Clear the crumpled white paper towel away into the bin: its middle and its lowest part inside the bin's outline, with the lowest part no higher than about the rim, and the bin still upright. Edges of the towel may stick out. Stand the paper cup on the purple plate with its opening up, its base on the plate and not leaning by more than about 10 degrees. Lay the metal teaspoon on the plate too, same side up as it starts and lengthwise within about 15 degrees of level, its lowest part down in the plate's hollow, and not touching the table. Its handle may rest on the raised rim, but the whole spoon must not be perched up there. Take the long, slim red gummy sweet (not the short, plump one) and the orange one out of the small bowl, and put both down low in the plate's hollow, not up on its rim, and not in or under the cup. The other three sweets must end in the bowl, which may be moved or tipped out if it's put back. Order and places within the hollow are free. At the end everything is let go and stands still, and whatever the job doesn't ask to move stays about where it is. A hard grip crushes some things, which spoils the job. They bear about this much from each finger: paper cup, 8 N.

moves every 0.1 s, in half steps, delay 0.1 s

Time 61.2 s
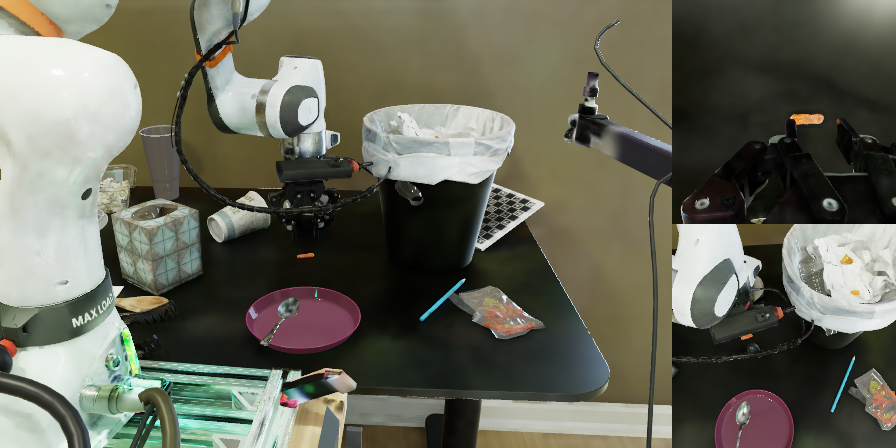C523 R484632530500600499403500478038e449485455

hold
R497496498
R497496498
R498496496
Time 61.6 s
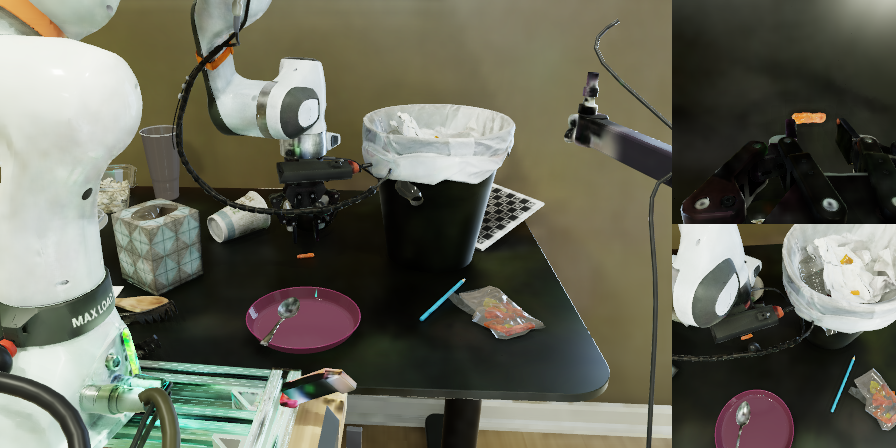C523 R485633531500600499403500478038e449485456

R498496496
R498496496
R498496496
R498496496
R498496496
R498496496
R498496496
R498496496
R498496496
R498496496
R499496497
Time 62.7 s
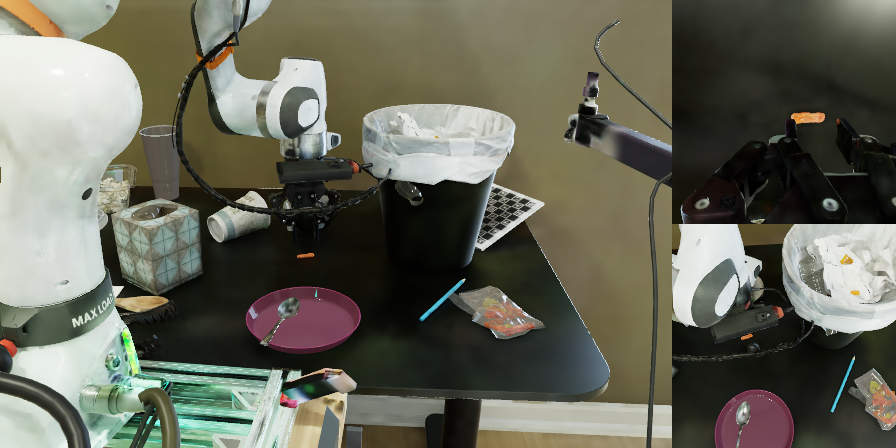C523 R484632531500600499402500478038e449485456

hold
hold
hold
hold
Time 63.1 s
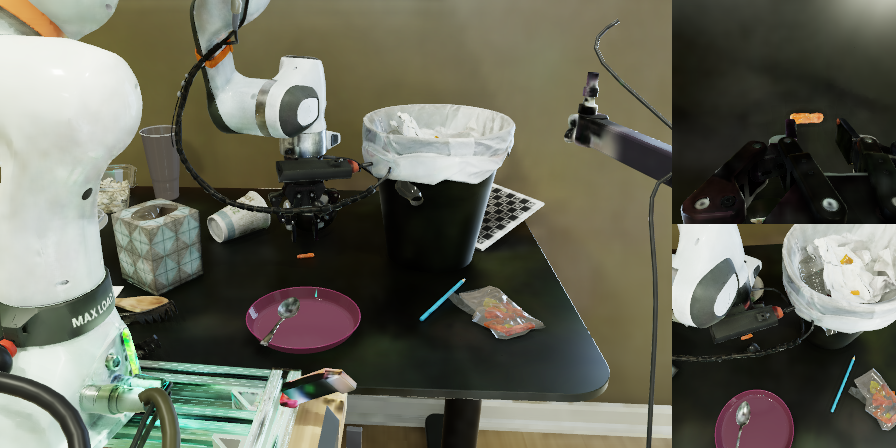C523 R484632530500600499402500478038e449485455

hold
R501508503
R501514503
R501516506
R501522506
R503526509
R503528509
R504532512
R505536515
R506534516
R507536519
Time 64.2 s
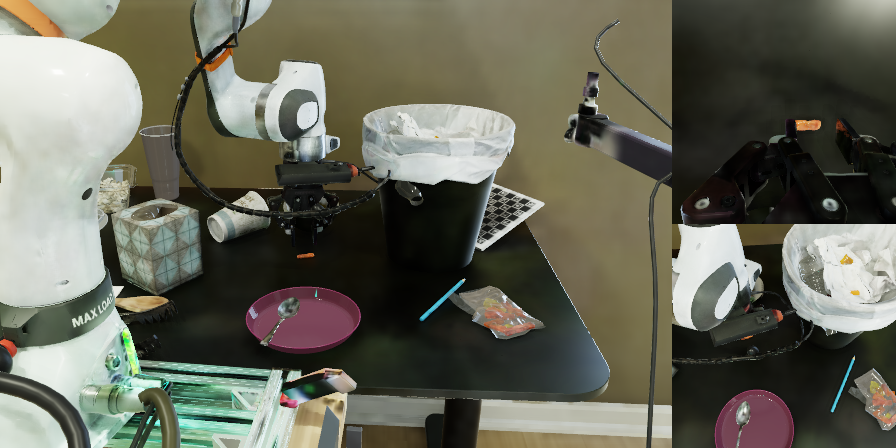C523 R484634529499600498402499478038e449486456

R508538522
R508536524506502499500
R510536525507502497500
R510536525507502497500
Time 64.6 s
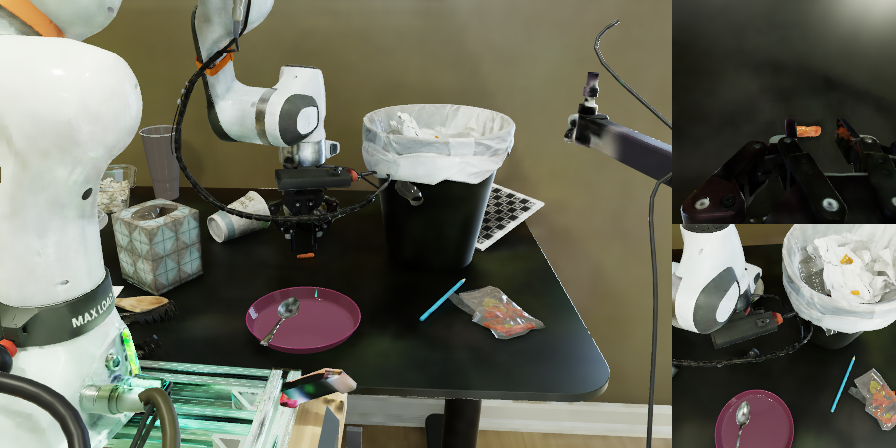C523 R483636528499600497402499478038e450487457

R508536524506502499500
R508534524
R508534524
R508534524
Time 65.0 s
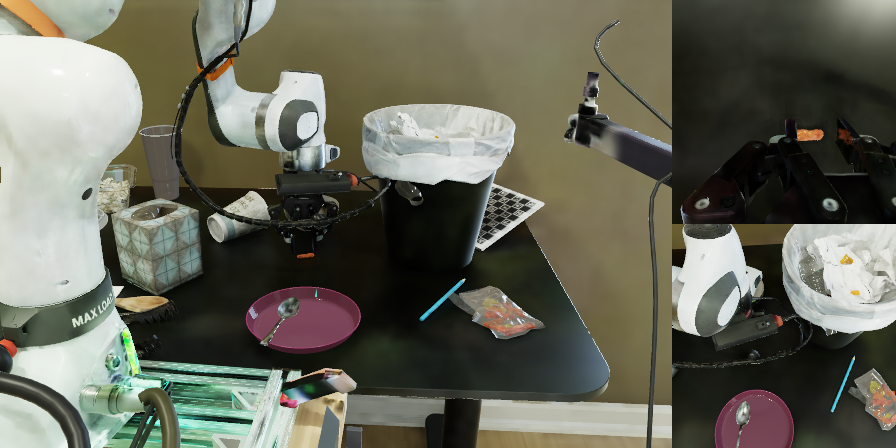C523 R483638528499600497402499478038e450488458

R508534524506500499500
R508534524506500499500
R507534526506500499500
R507534526506500499500
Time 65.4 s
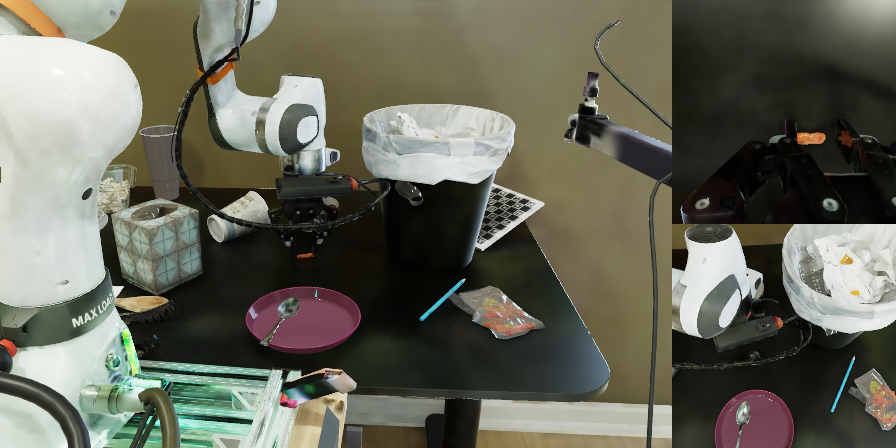C523 R484640528499600497402499478038e450490458

R508534524506500499500
R508534524506500499500
R508532524506500499500
R508528524506500499500
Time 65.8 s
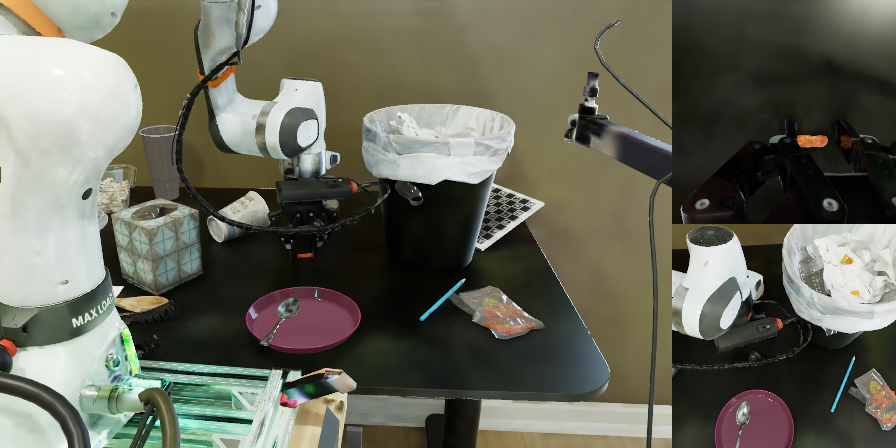C523 R484642528499600497402499478038e451491459

R506528523506500499500
R506526523
R506526523
R506526523
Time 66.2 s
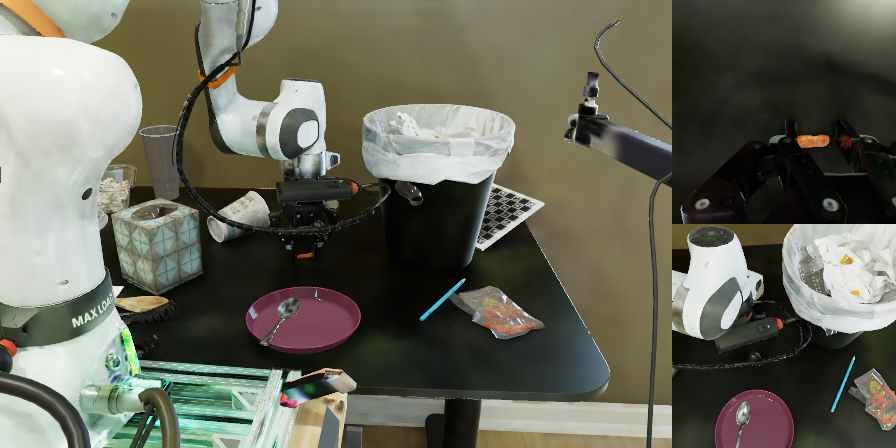C523 R484642529499600498402499478038e451491459

R507526519
R500500500500500500500
R500500500
hold
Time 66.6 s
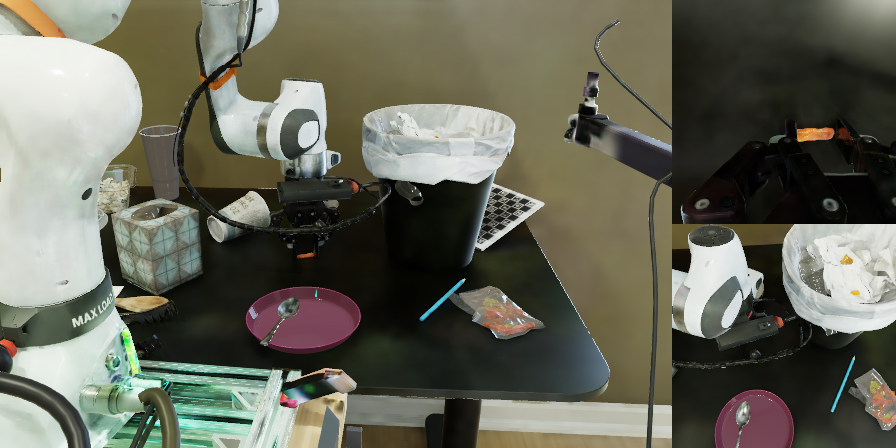C523 R484642530500600499402500478038e451492459

hold
R500500500500500500483
R500500500500500500483
R498500499500500500486
R498502496500500500495
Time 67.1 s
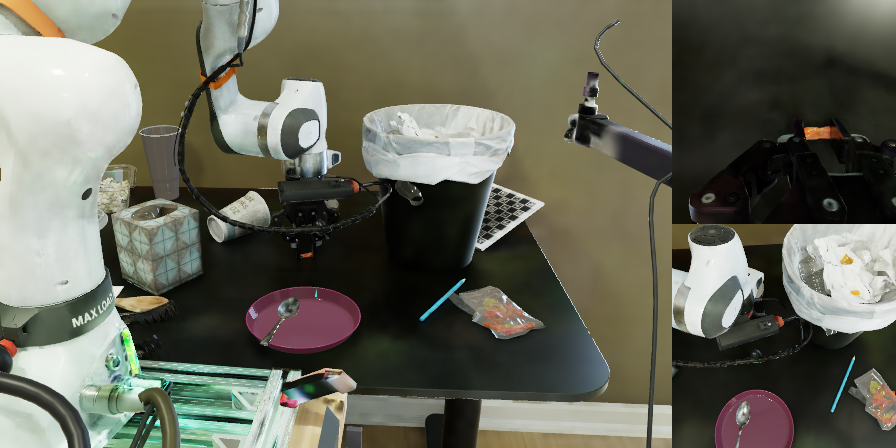C523 R485642531500600499402500478027e451492459

R498502496500500500495
R498502496500500500495
R498502496
R498502496
R498502496
R498502496
R498502496
R498502496
R498502496
R498502496
R498502496
R498502496
R498502496
R498502496
R498502496
R498502496
R498502496
R498502496
R498476496
R496452495
R499436487
R502422475497502501490
R505428448496506502490
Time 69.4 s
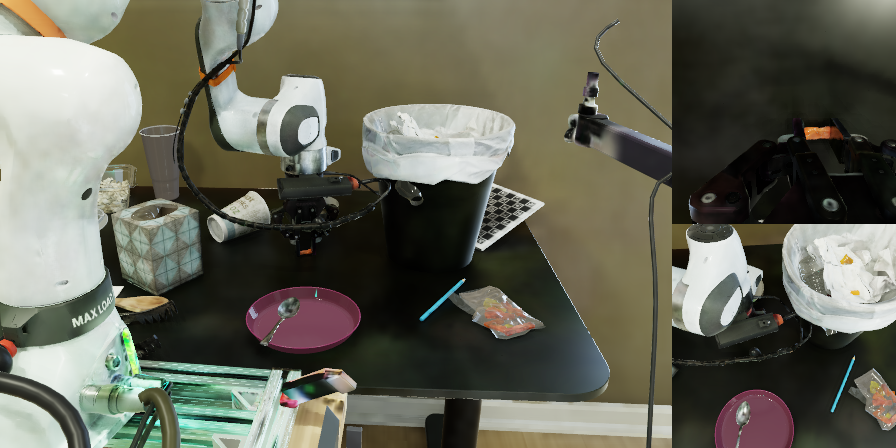C523 R484639531500600500402500478026e451490458

R509436427494510501490
R510452404493516503490
R511464391493518503490
R511470395494518501490
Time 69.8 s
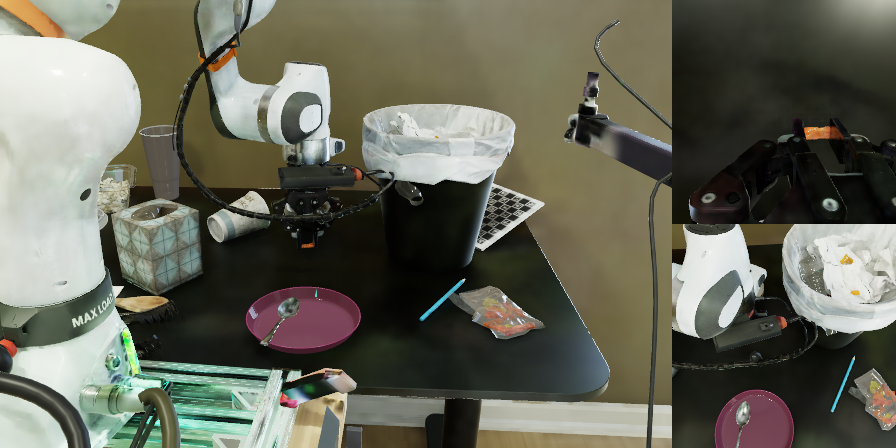C523 R486634524499600498402498482026e451484454

R511470395497520501490
R511470398497522501490
R511470398497522501490
R513468394498524499490
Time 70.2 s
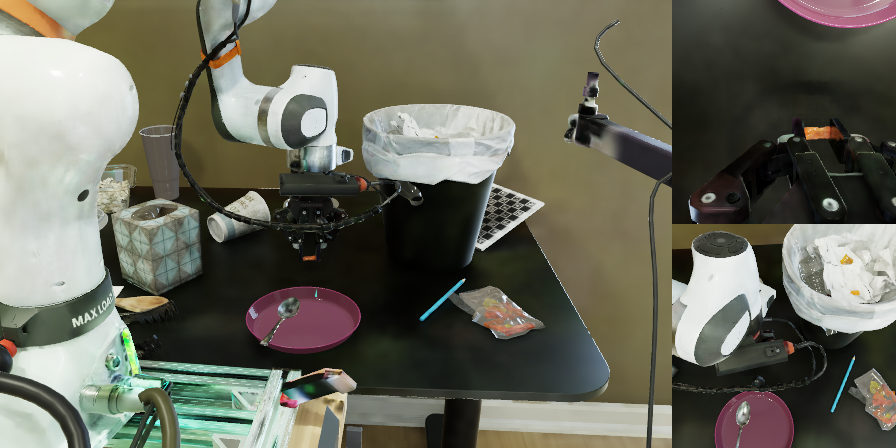C523 R487633509496600494401496489026e452479449

R513468394500524500490
R514468397500524500490
R512468396500524500490
R514468397500522500490
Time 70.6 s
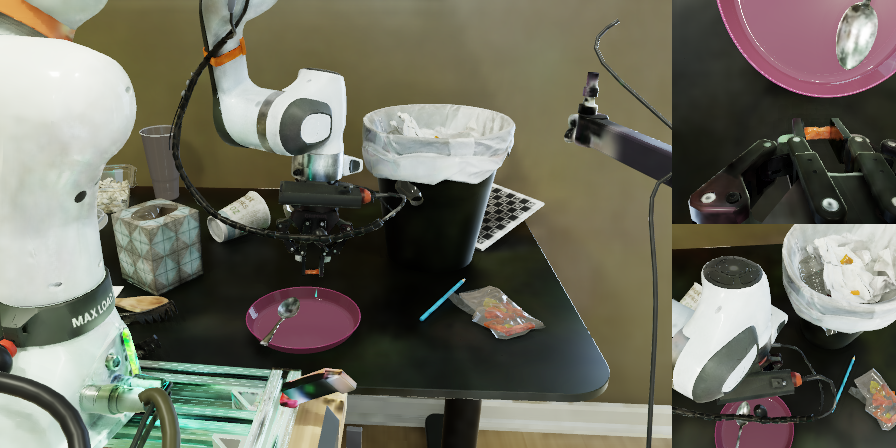C523 R489633495494600492400494499026e453475444

R512470408501520498490
R512474415501518498490
R511478424501516498490
R509480446501512498490
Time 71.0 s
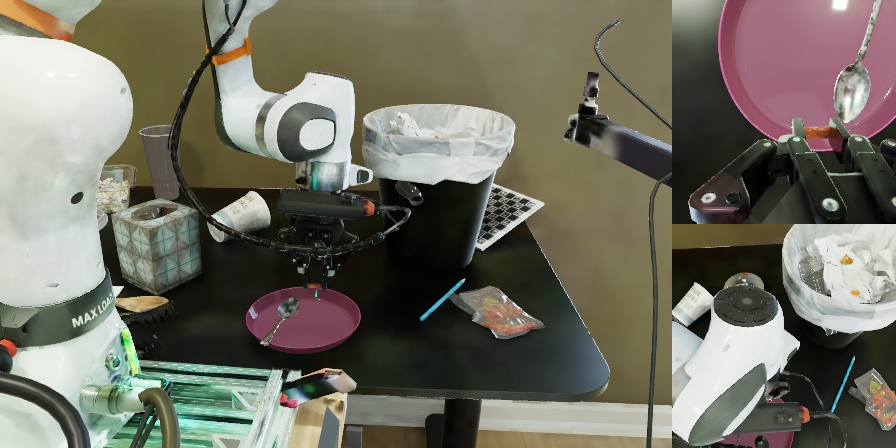C523 R491632481493599491401493508026e454471440

R508492462501510498490
R509502475504506498490
R509504482504506498490
R510512488504504498490
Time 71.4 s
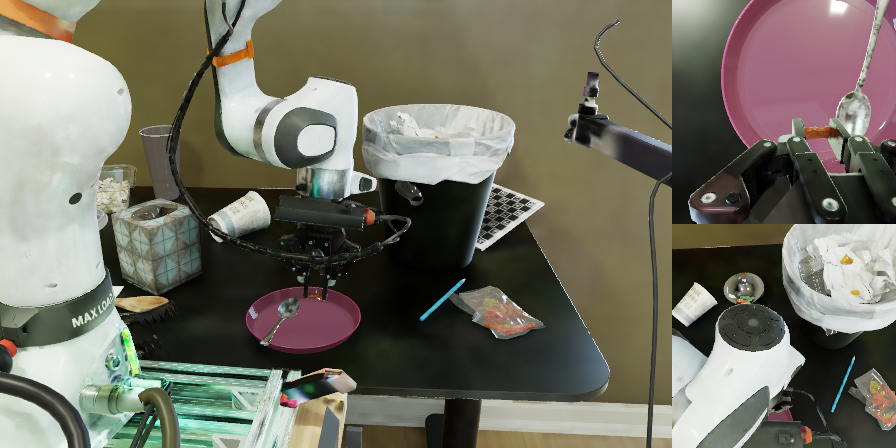C523 R491633475492599490401493512026e455470438

R509516494
R508518498
R508520503
R509520504
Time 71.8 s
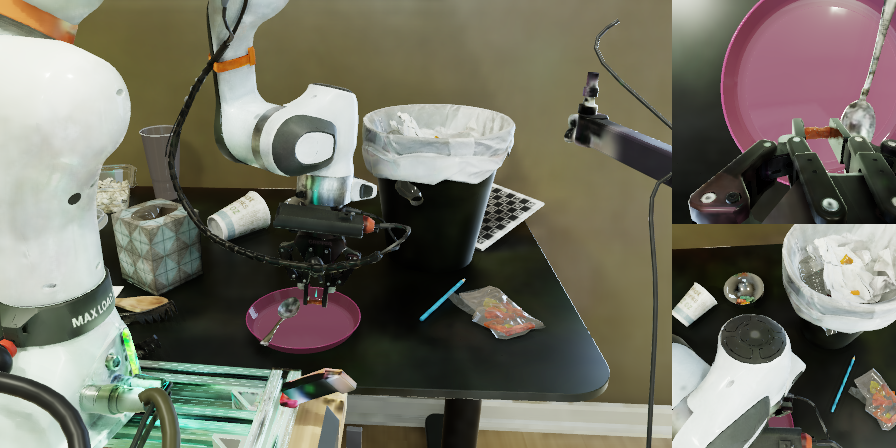C523 R491635473492599490401493512026e456472439

R511518505
R513516506
R515510507
R515504510
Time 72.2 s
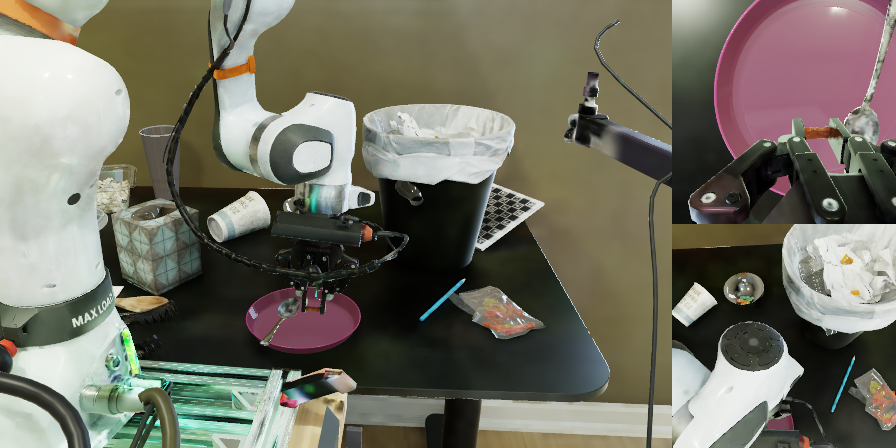C523 R490638473492599490401493512026e457473440

R515500510
R515498510
R515498510
R515498510
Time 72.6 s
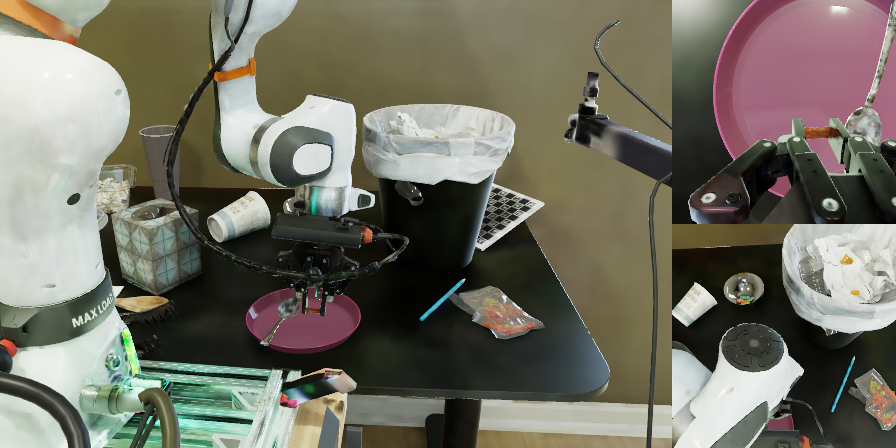C523 R491639473492599491401493512026e458474440

R512498508
R508500505
R504500500
hold
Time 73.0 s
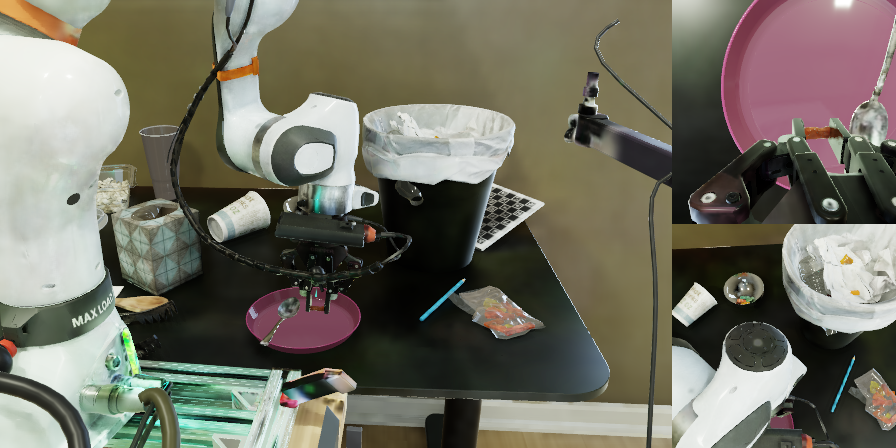C523 R492638474493599492401494513026e458474440

hold
hold
R500500500500500500514
R500500500500500500511
R500500500500500500511
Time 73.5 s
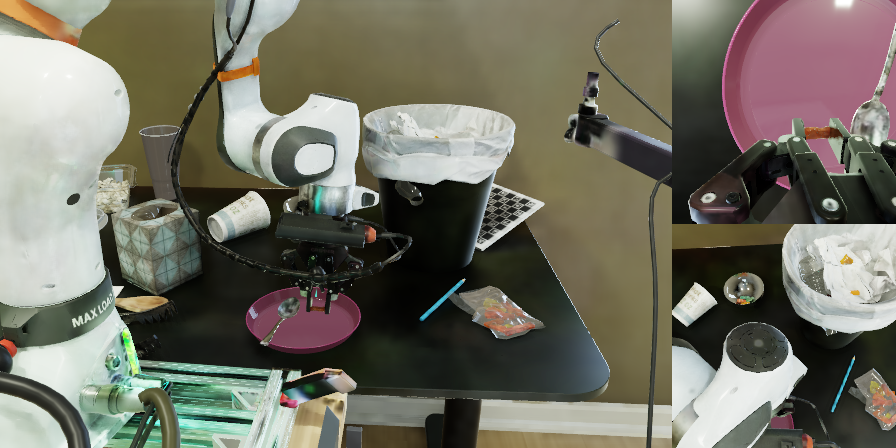C523 R492638474493599492401494513030e458474440

hold
hold
hold
hold
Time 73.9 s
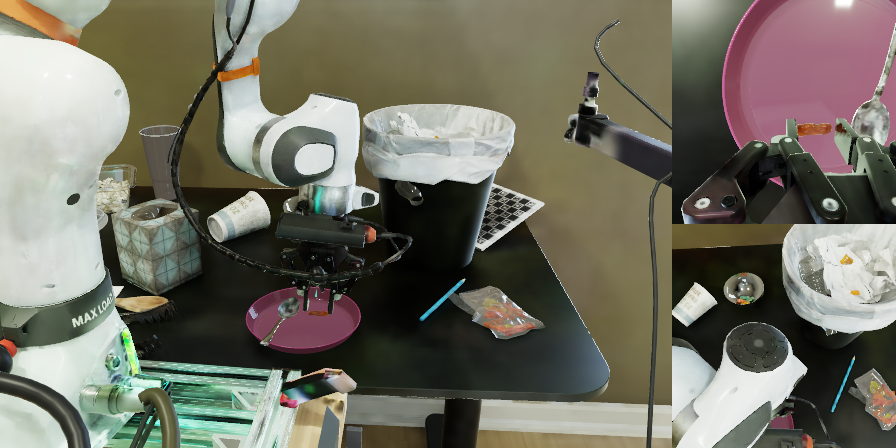C523 R492638474493599492401494513037e458474440

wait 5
R499474502
R499450502
R489436510
R480428516498498499500
R459438526496494500500
R444450535493492500500
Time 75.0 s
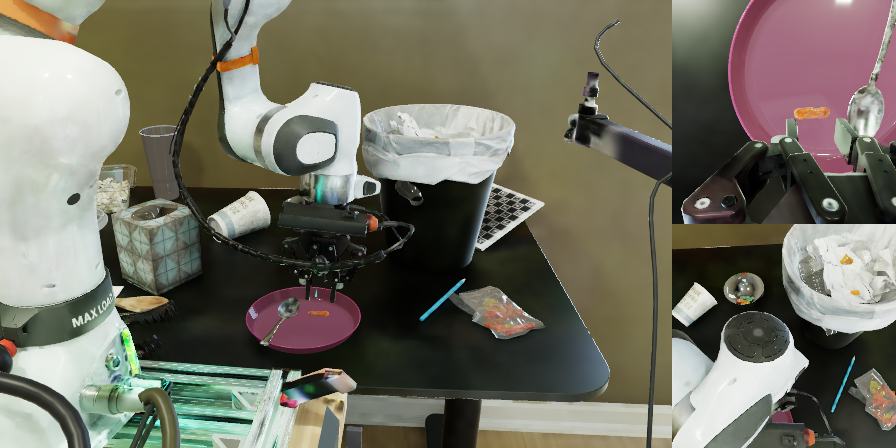C523 R493634477493600494401494512037e456472439

R437464550491492499500
R443474563489494498500
R458478558491496496500
R471480567491496496495
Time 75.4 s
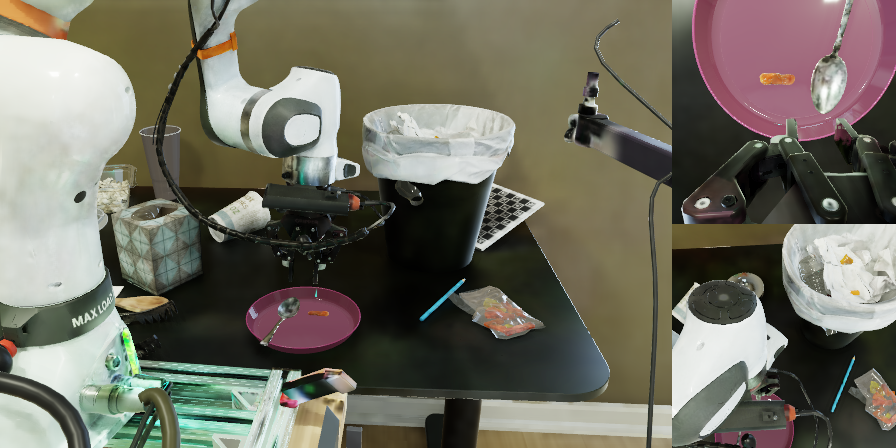C523 R485630486493600493400494506037e450470440

R481484571489494495495
R487486580487492494495
R493494559489496495500
R495496563487494494500
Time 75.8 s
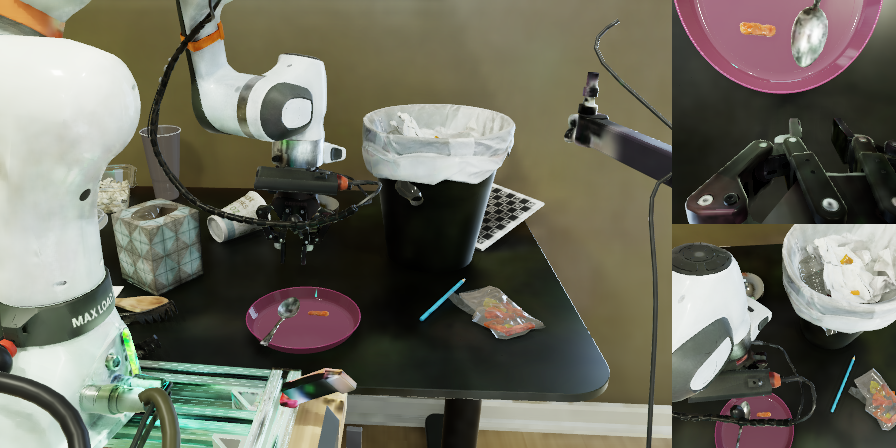C523 R480627498494599492400494502032e447470442

R497498567487494494500
R497496579485492493500
R499496564487494494500
R500496567488494492500
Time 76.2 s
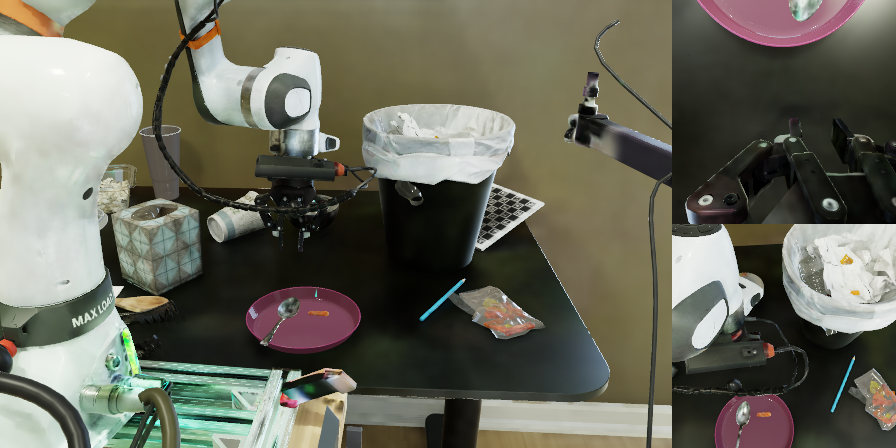C523 R479626509495599490400495497031e446474447

R502496570487494491500
R502494582487492491500
R501496565488496492500
R502496570488494492500
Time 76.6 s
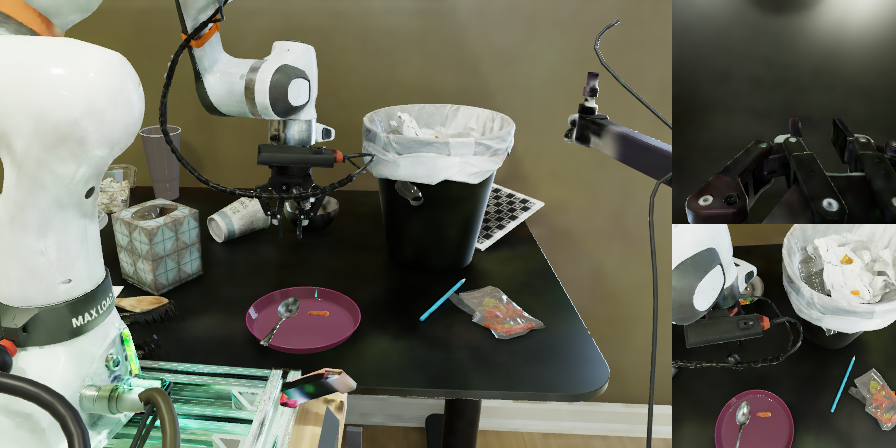C523 R478625520496599488400495492031e445478451

R503496573487494491500
R504492583487492491500
R504494567488494490500
R506494573488494490500
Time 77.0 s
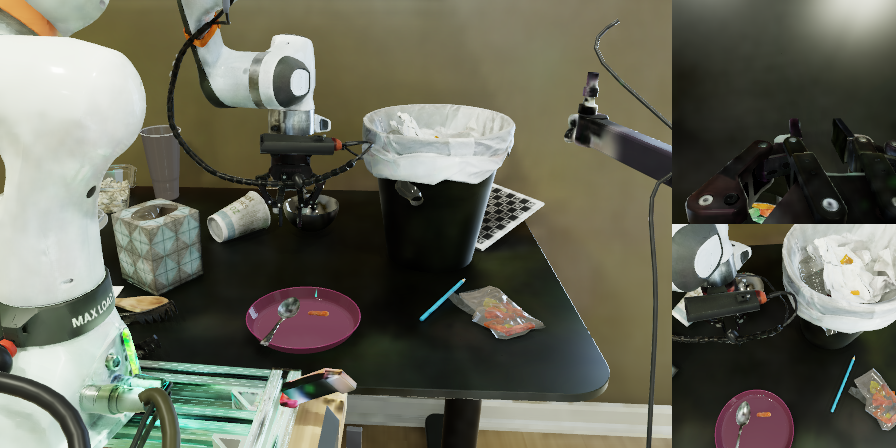C523 R477624531497599485401495487031e444483456

R509494575488492490500
R509490586486492489500
R511492569489494488500
R514490574490494489500
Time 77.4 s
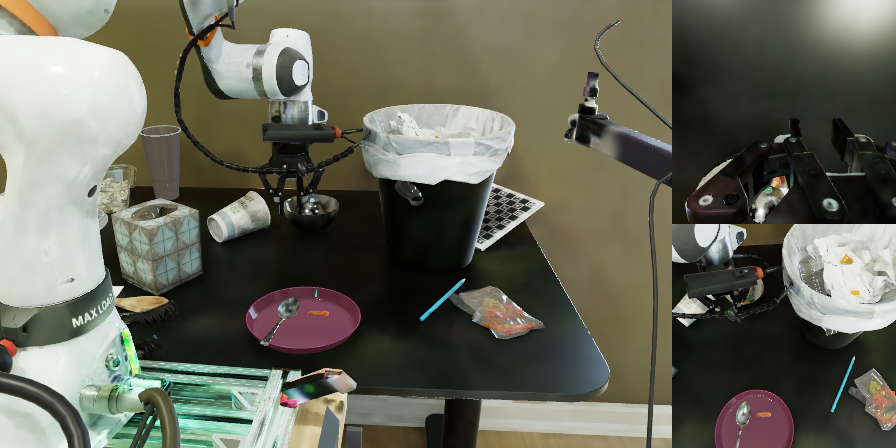C523 R476622543499599483402496482031e444490461

R521488575490496489500
R524484577490496489500
R531478577490494489500
R536478570490494489500
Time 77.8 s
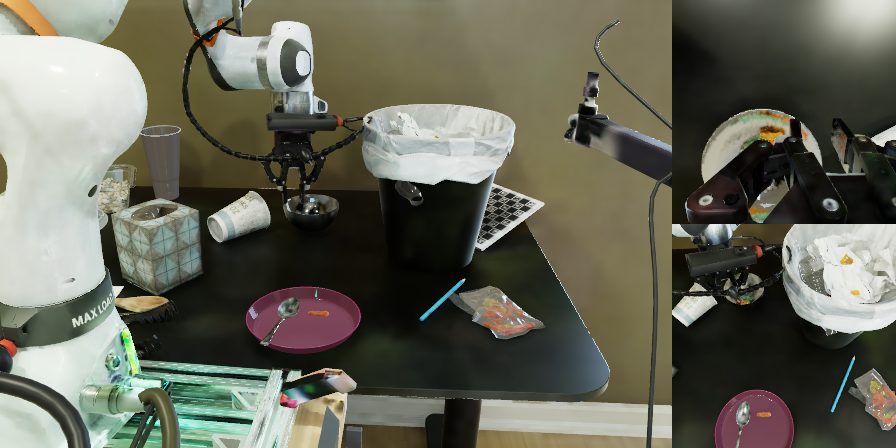C523 R478620553500598482402496479031e444498465

R534480558490494489500
R535488549489494491500
R537494538489494491500
R535500530492494490500
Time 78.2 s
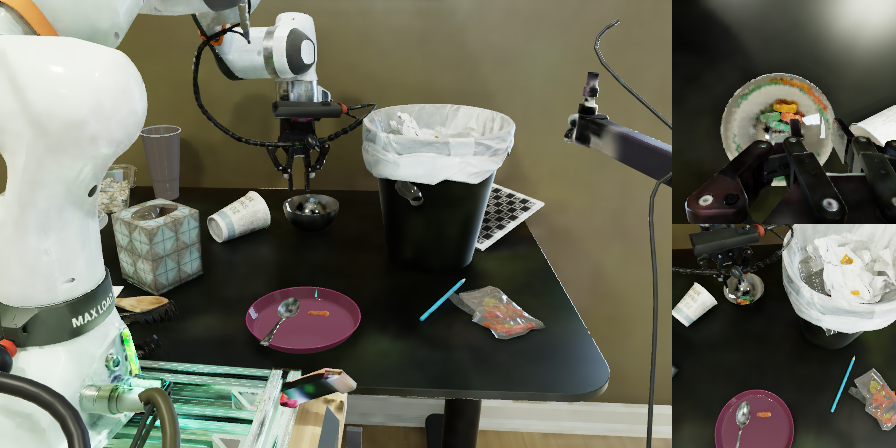C523 R480617562501598480403496477031e445507468

R530510519492496490500
R523514508494496491500
R518516502494498491500
R516516498494498491500
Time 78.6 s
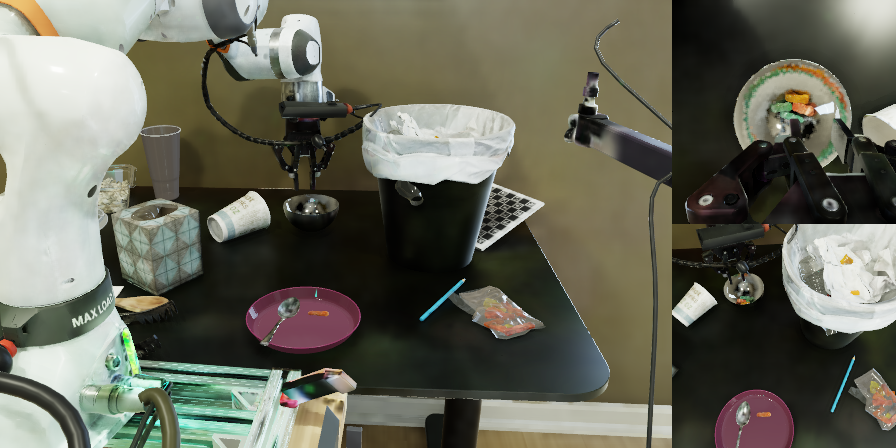C523 R483619566502598480403496475031e447516470

R514514497494498491500
R512512496494498491500
R512506496494500491500
R512500493494500491500
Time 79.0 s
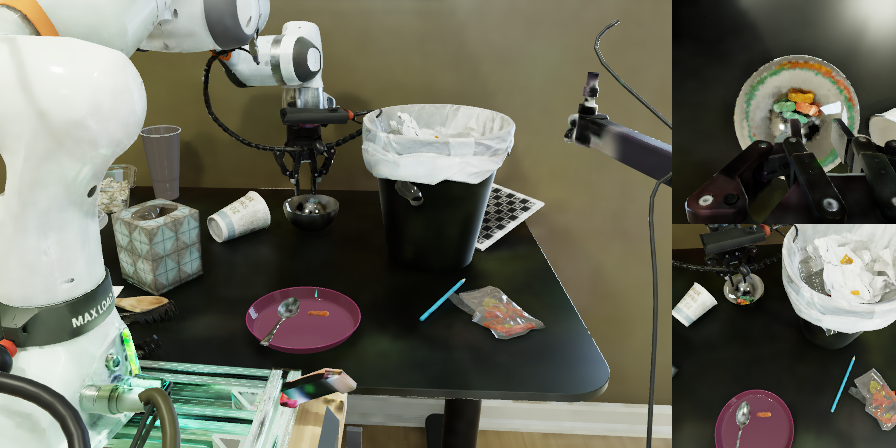C523 R483622566502598480403497475031e447519471

R512494493494500491500
R510492492494500491500
R510492492494500491500
R511492490492500490500
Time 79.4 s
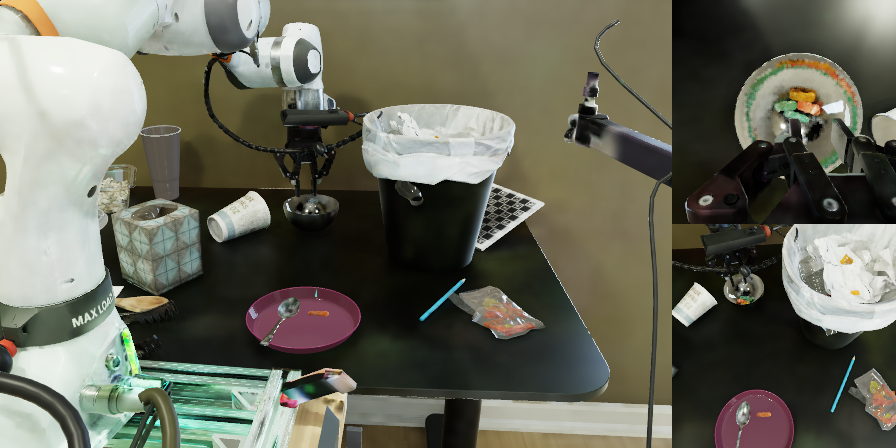C523 R484622567502598480403497475031e447520471

R507494493494500491500
R503496495495502492500
hold
hold
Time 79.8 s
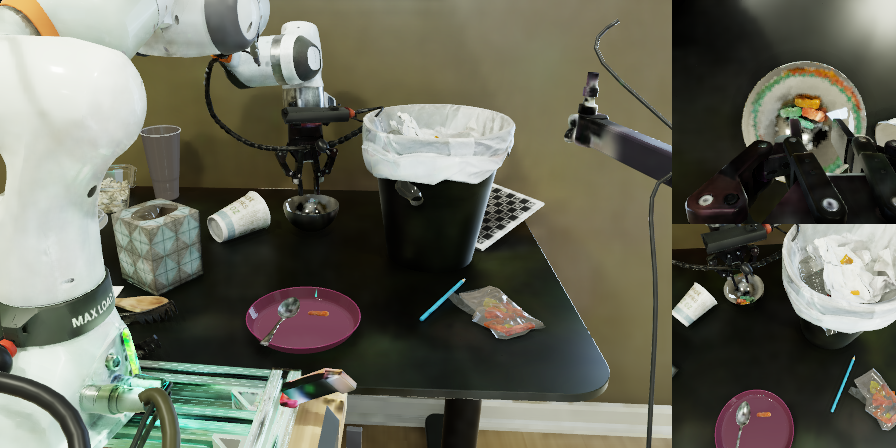C523 R485621565505597478404499474031e447520471

hold
hold
hold
hold
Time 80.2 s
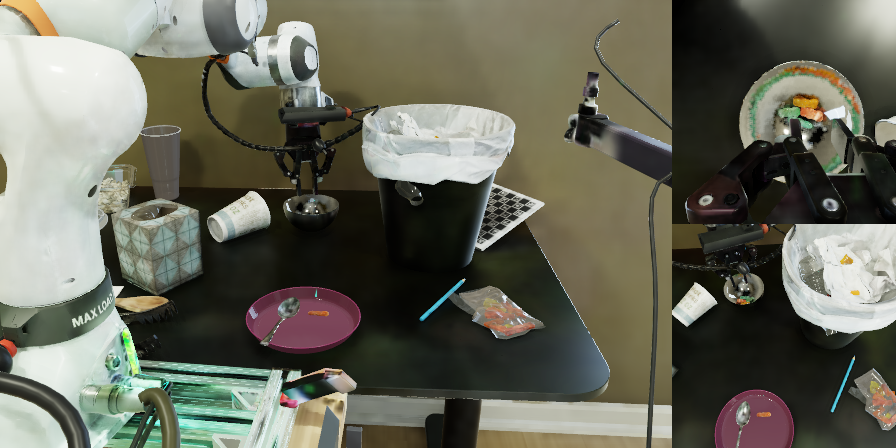C523 R484621566506597477403500475031e446521471

hold
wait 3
R499524490500506504500
R500546481500512507500
R501566472499518509500
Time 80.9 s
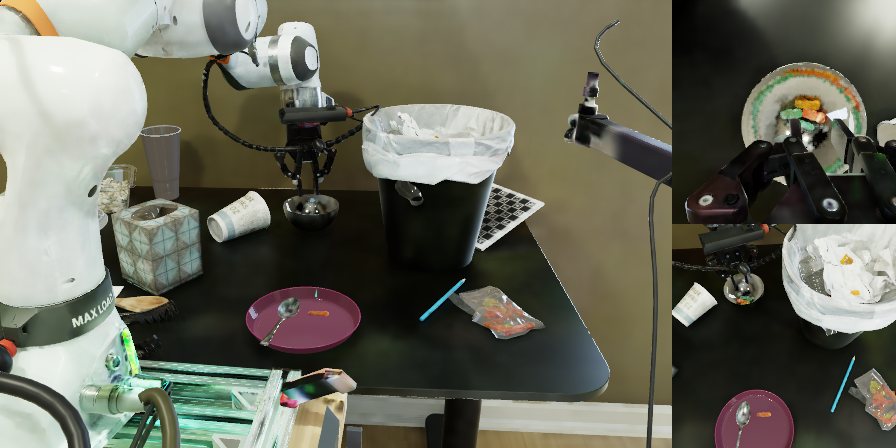C523 R485622565507597476403501476031e446521471

R501574472500520512500
R501564479502518511500
R498554489505512510500
R495544497506508509500
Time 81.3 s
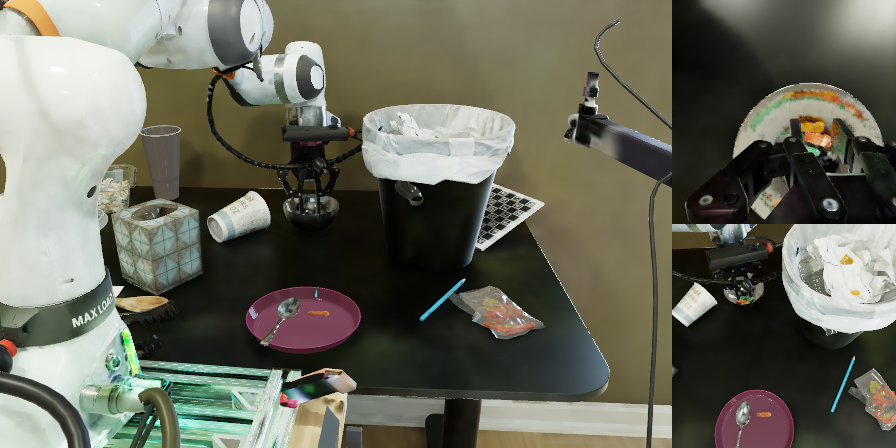C523 R486631560503596473401498483031e448525471

R493536500506506509500
R492532502507506507500
R491528503507506507500
R491528503507504507500
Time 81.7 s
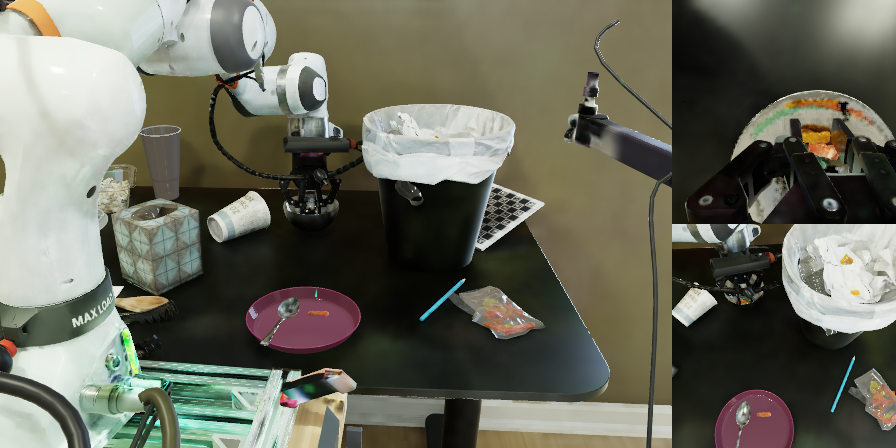C523 R486636559502596473401498485031e448527471

R492526502507504507500
R492526502507504507500
R492524502507504507500
R492522502506504509500
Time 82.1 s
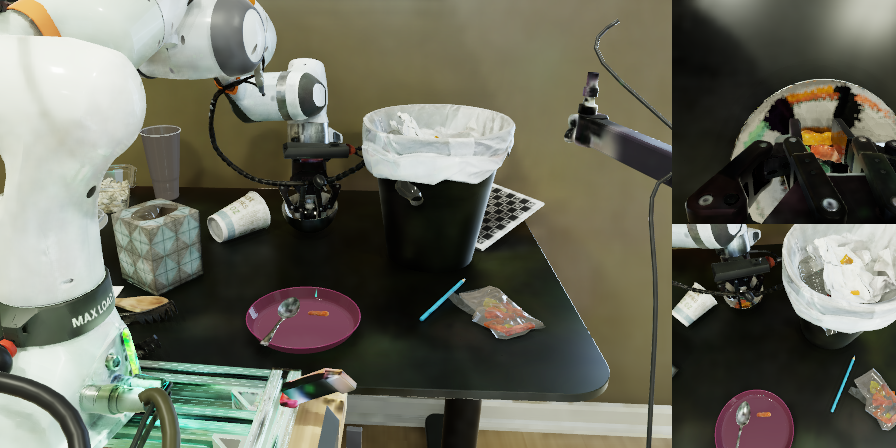C523 R486639558502596473401498485031e448528471

R492516502506504509500
R492514502506504509500
R491514503506504509500
R491514503507504507500
